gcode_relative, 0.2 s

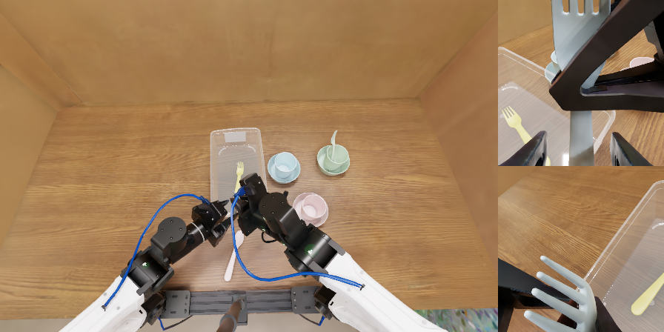R 248 3 225, 56 66 -50, 62 -73 -28, 8. L 233 19 189, 60 -73 -32, -77 -64 0, 42. Camera 67 -33 814, 43 0 -90, -3 -100 -1

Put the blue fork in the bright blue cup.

T1 G91 G1 X-0.9 Y0.7 Z1.5 A0.2 B0.0 C0.5 S0.0
T2 G91 G1 X-0.4 Y0.2 Z-0.2 A0.0 B0.0 C0.0 S42.4
